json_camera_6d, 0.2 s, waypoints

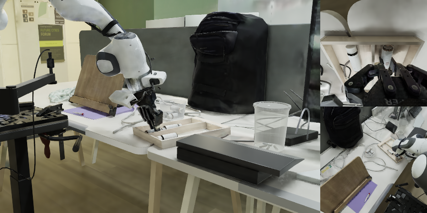R -15 84 1140, 28 89 36, -53 -17 83, 23. Camera 337, 0 -98 -21
{"arm": {"position": [-0.015, 0.084, 1.140], "rotation": [-0.798, 0.424, -0.429, -0.535, -0.170, 0.828], "gripper": 0.023}}

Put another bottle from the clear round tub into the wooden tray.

{"arm": {"position": [-0.025, 0.079, 1.148], "rotation": [-0.797, 0.421, -0.432, -0.541, -0.182, 0.821], "gripper": 0.000}}
